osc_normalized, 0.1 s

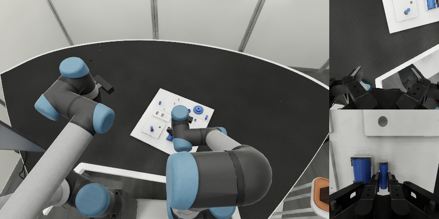R 333 -96 42, -1 0 -100, -44 -90 1, 14. L 328 246 327, 0 0 -100, -67 -75 0, 85. Camera -84 -46 1051, 52 2 -86, 2 -100 -2

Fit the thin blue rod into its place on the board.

[0.000, 0.000, -0.002, 0.000, 0.000, 0.000, 0.99, 0.000, 0.000, 0.000, 0.000, 0.000, 0.000, -1.00]
